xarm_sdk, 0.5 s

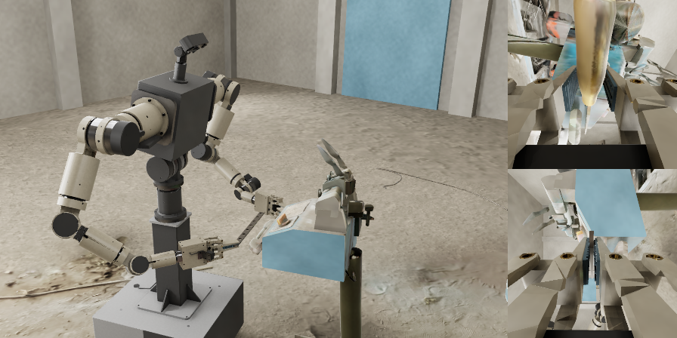R 389 -343 821, 70 71 0, 0 0 -100, 4. L 442 85 764, 87 -49 8, 0 16 99, 26. Camera 983 -1730 1634, -33 88 -34, 94 35 0
right.set_servo_cartesian([389.1, -343.0, 820.9, -90.0, -0.2, -44.4])
right.set_gripper_position(47)
left.set_servo_cartesian([442.2, 85.0, 764.2, 85.5, 7.8, 60.1])
left.set_gripper_position(292)

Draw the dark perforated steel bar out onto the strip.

right.set_servo_cartesian([452.0, -304.5, 907.8, -89.9, -0.3, -44.4])
right.set_gripper_position(0)
left.set_servo_cartesian([442.5, 85.0, 762.9, 88.1, 3.3, 60.6])
left.set_gripper_position(0)
